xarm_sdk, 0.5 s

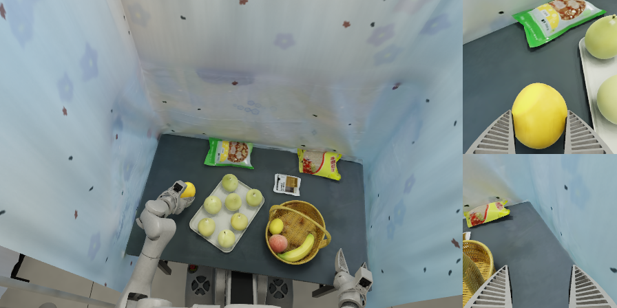R 253 -393 150, 74 -31 -60, -46 -88 -10, 85. L 514 262 68, 56 -17 -81, -50 -85 -16, 72. Camera -4 53 1374, 48 1 -87, 4 -100 1
right.set_servo_cartesian([253.0, -392.9, 149.9, -170.5, -52.6, -35.0])
right.set_gripper_position(599)
left.set_servo_cartesian([514.0, 261.7, 67.9, -168.6, -34.2, -37.0])
left.set_gripper_position(511)

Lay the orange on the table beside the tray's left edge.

right.set_servo_cartesian([253.0, -393.0, 150.1, -170.5, -52.6, -35.0])
right.set_gripper_position(609)
left.set_servo_cartesian([510.0, 265.2, 50.9, -168.6, -34.1, -36.8])
left.set_gripper_position(471)
